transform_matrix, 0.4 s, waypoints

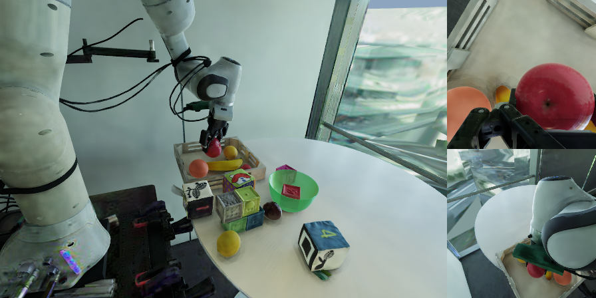R 438 299 74, -14 17 -98, 84 53 -3, 72. Camera 189 -449 493, 33 82 -47, 93 -36 4
matrix: -0.516 0.845 -0.139 0.438 0.828 0.534 0.169 0.299 0.217 -0.028 -0.976 0.074; gripper: 0.072

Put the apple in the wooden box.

matrix: -0.487 0.863 -0.135 0.446 0.841 0.505 0.194 0.311 0.236 -0.019 -0.972 0.044; gripper: 0.032
